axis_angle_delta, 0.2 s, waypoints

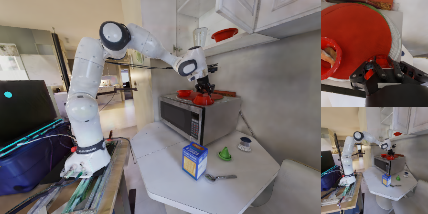R 743 178 351, 44 24 -86, 49 -87 0, 47. Camera 300 -513 490, 13 95 -27, 99 -15 -4

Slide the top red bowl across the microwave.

position: -3.5 -1.2 -0.1; rotation: 0.58 -0.71 0.40 1.5; gripper: 4.6
